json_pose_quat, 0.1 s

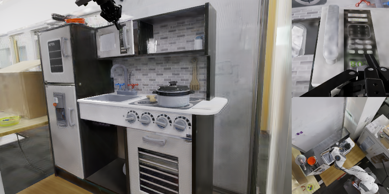R 768 112 338, 58 -6 -81, 9 100 -1, 0. Camera 114 -472 145, 81 56 -16, 56 -83 -4
{"arm": {"position": [0.768, 0.112, 0.338], "rotation": [0.304, 0.039, 0.952, -0.018], "gripper": 0.000}}

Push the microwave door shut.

{"arm": {"position": [0.786, 0.113, 0.340], "rotation": [0.300, 0.021, 0.954, -0.005]}}
